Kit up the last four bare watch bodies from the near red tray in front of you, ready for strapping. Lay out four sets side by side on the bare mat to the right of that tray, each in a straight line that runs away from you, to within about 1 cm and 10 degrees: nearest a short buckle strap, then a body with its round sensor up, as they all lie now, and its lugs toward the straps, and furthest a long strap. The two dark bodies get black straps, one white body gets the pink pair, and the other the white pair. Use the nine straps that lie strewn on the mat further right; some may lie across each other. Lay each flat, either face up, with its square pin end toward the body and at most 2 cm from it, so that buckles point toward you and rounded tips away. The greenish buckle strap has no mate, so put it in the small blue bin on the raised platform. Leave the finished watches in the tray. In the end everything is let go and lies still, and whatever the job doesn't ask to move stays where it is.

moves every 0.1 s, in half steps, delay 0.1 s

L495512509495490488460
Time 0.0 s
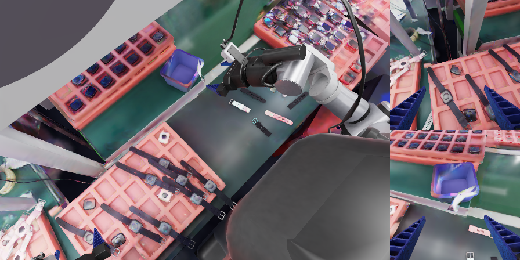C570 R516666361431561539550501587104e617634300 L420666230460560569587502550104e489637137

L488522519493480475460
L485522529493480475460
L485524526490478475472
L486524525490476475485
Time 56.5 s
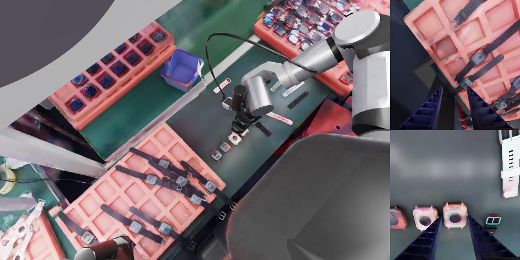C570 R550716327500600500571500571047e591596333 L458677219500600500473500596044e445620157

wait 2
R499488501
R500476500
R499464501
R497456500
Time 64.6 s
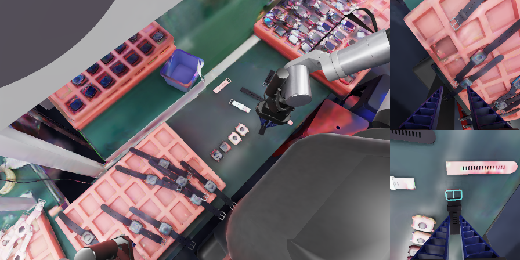C570 R571708330500600500586500449018e611583326 L458677219500600500473500596044e445620157

R503502497500606500490
R503500497500606500490
R488500481499572501490
R472502462499540501490
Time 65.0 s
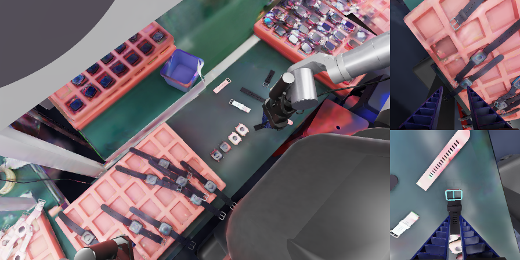C570 R570708329500600501523501403018e613583325 L458677219500600500473500596044e445620157

R463502446497532500490
R458502439499534499490
R455500439500534500490
R455500439499534501490
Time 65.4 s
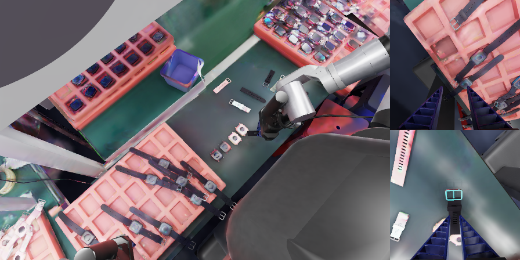C570 R562708318501600501496501400018e610588326 L458677219500600500473500596044e445620157

R457500440499534501490
R455502439499534501490
R457502437497534500490
R458500439497536500490
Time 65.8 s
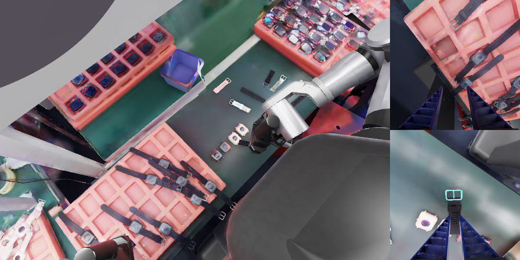C570 R554709308500600500473501404018e606597328 L458677219500600500473500596044e445620157

R456500442500534500490
R456500442500534500490e518640447
R455502439497538503490
R457504440497542503490
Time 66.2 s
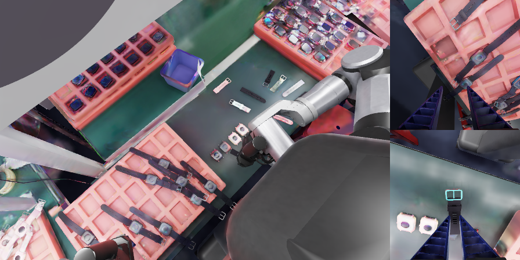C570 R543709295500600501447501415018e603621319 L458677219500600500473500596044e445620157

R461518444497538500490e494640380
R469528451497532500490e485604390
R486522471499518499490
R498520487499506499490
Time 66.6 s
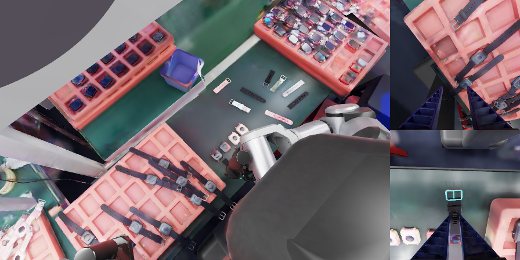C570 R537712286500600500430500428018e603643300 L458677219500600500473500596044e445620157

R501526499e508520461
R504522496e511522451
R505516497
R503508500499502499515
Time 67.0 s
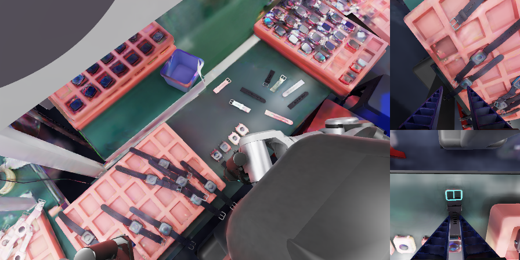C570 R536715286500600500430500428018e604647294 L458677219500600500473500596044e445620157

R501504499499502499515e501506487
R501502499500502500512e501506487
R503502500
hold
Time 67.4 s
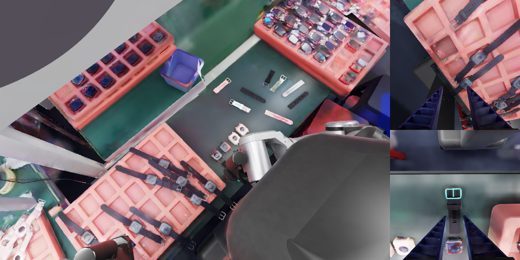C570 R536716286500600500429500429032e604648293 L458677219500600500473500596044e445620157

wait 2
R501490499
R501478499
R500464500e494512476
R497456503e493516472
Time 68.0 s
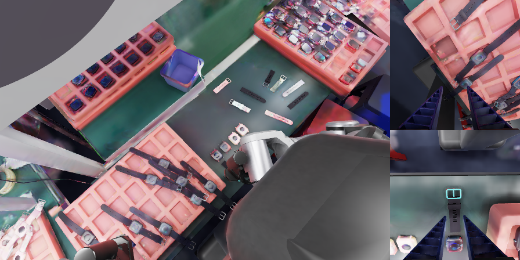C570 R537713286500600500429500429032e604648292 L458677219500600500473500596044e445620157

R499474499
R499492501
hold
hold
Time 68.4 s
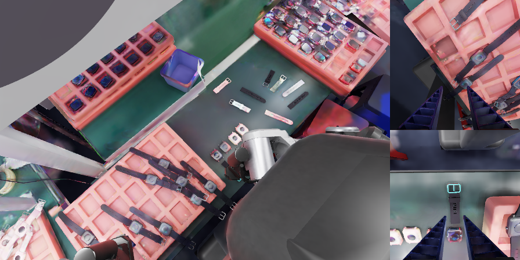C570 R537709286500600500429500430032e604649290 L458677219500600500473500596044e445620157

hold
R504498520500496500500
R508498542500494500500
R512500562501494499500
R512500567501492499500
R511498572501492501500
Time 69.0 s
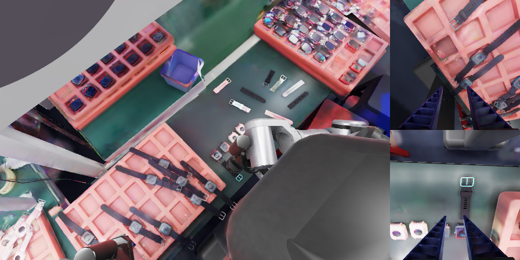C570 R539709294500600499433499426032e606646294 L458677219500600500473500596044e445620157

R513498573501492501500
R514500571503492500500e519454551
R514500569501494499500e514452553
R514498571501492499500
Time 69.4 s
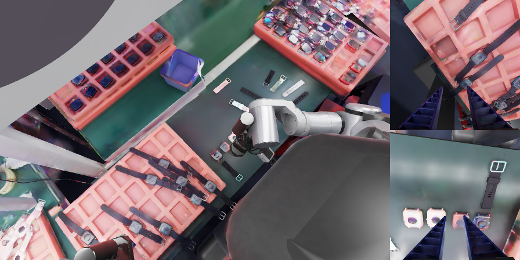C570 R541708307500600499438499421032e610639302 L458677219500600500473500596044e445620157

R513498573503492500500
R514498571503494500500
R514500569500494500500
R513500570500492500500e504466528
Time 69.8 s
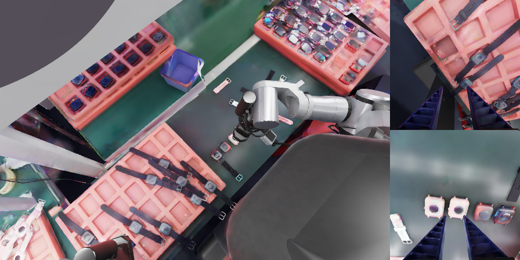C570 R544708321500600499444499417032e612632308 L458677219500600500473500596044e445620157

R511498572503492500500e502468528
R514498571503492500500
R514498569500494500500
R514498571500494500500
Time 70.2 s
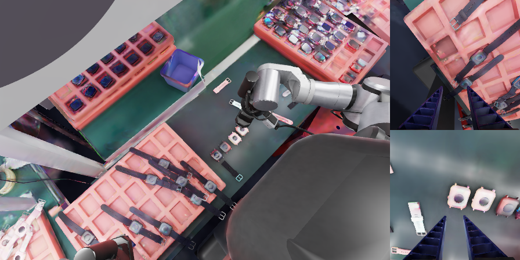C570 R547708334500600499450499414032e612626313 L458677219500600500473500596044e445620157

R511498563501494501500
R508498545
R506498535501498499500
R505498534501496499500
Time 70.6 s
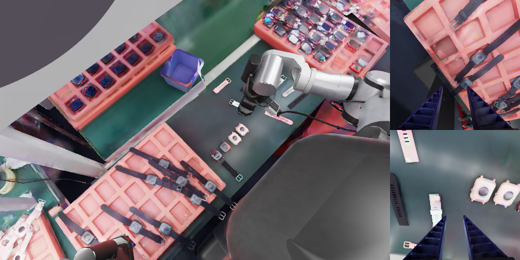C570 R549708346500600499453500412032e611624315 L458677219500600500473500596044e445620157

R505498531500496500500
R504500522
R503500521
R501498514501498501500
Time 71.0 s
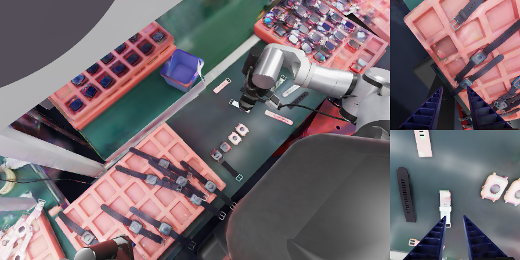C570 R550708350500600499455499411032e610623317 L458677219500600500473500596044e445620157

R502498513
R504498514
R504500514
R501498517501498499500
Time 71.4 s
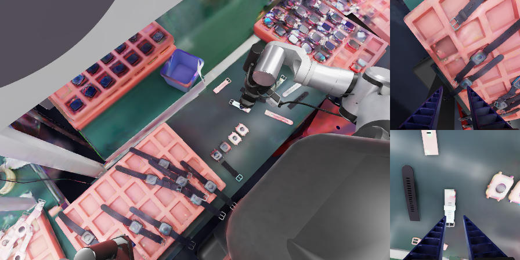C570 R551708352500600499456499410032e610623317 L458677219500600500473500596044e445620157

R501498514
R500500506
hold
hold
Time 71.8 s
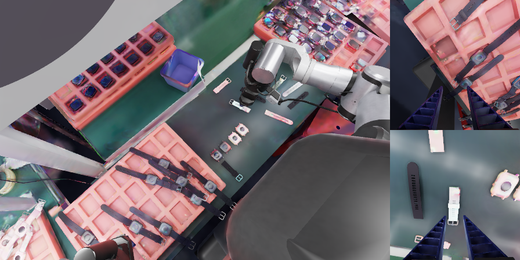C570 R551708354500600500457500410032e609623318 L458677219500600500473500596044e445620157

hold
R501522501500508500500
R500544503500516500500
R501544499499512501500
R501534501
R503522503
